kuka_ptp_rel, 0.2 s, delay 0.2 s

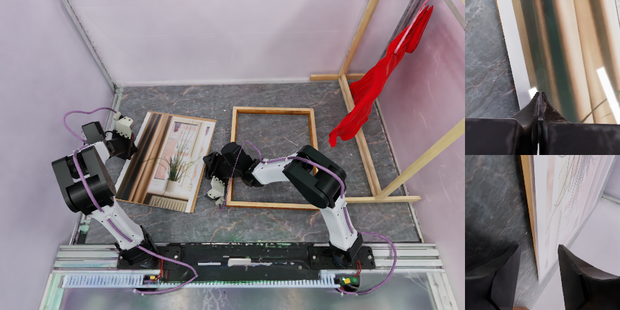R joints 50 122 65 19 -18 -107, 333 128 28, 24 78 -58, 12 56 82, 42. L joints 26 106 58 -8 35 40, 399 417 30, 68 -30 -67, -41 -91 0, 0. Camera -163 10 952, 50 3 -87, 0 -100 -3

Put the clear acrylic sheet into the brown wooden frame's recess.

R: GRIP(41.7)
L: PTP_REL {A1 -0.03, A2 -0.03, A3 0.01, A4 -0.05, A5 -0.01, A6 -0.04}
